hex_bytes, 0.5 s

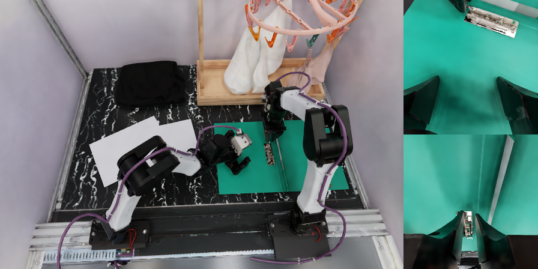R 271 873 456, 2 100 4, 100 -2 3, 18. L 147 879 385, 82 44 38, 42 0 -91, 91. Camera 899, -1 88 48, 100 1 0

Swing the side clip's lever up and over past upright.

7DD8087FD8087F47FFCA3800800800800800800000
